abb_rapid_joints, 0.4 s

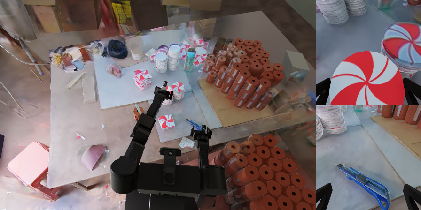R joints 5 6 -1 -106 -6 -1 33, 438 -241 101, 93 -2 -37, -2 -100 0, 99. L joints 53 5 -23 37 15 2 -34, 724 26 144, 78 -23 -58, -29 -96 -1, 97. Camera -179 50 1384, 53 2 -85, 6 -100 2
T_ROB_R: MoveAbsJ [4.8,5.6,-1.4,-105.6,-5.6,-1.1,32.6], vmax, fine, tool0;
T_ROB_R: g_MoveTo 99.2;
T_ROB_L: MoveAbsJ [53.4,5.4,-23.5,36.7,15.3,1.6,-34.1], vmax, fine, tool0;
T_ROB_L: g_MoveTo 97.0;

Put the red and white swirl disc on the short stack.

T_ROB_L: MoveAbsJ [54.7,7.0,-23.9,29.5,15.3,1.2,-30.2], vmax, fine, tool0;
T_ROB_L: g_MoveTo 80.0;
